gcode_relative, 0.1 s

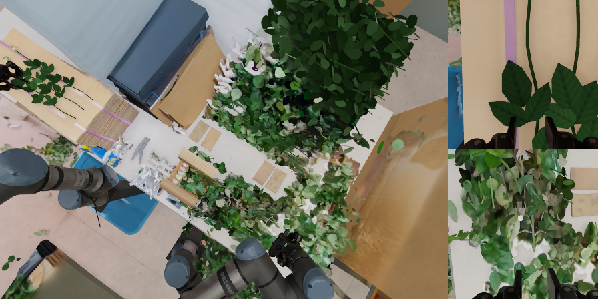R 389 -598 321, 5 3 -100, 100 -3 5, 30. L 327 748 313, 0 3 -100, 100 -2 0, 34. Camera 485 -245 1186, 10 6 -99, 54 -84 0

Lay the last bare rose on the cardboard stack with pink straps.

T1 G91 G1 X0.0 Y0.0 Z0.0 A0.0 B0.0 C0.0 S30.6
T2 G91 G1 X0.0 Y-0.4 Z18.0 A0.0 B0.0 C0.0 S33.8
